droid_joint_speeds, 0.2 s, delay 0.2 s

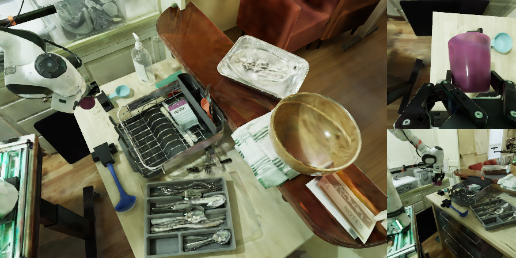R joints 6 -8 21 -148 42 141 65, 383 261 190, -6 41 -91, 95 30 7, 62. Camera 636 -406 960, 13 49 -86, 97 -25 1

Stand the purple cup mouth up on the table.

[0.03, 0.42, -0.08, -0.02, 0.78, 0.02, -0.71, 0.74]
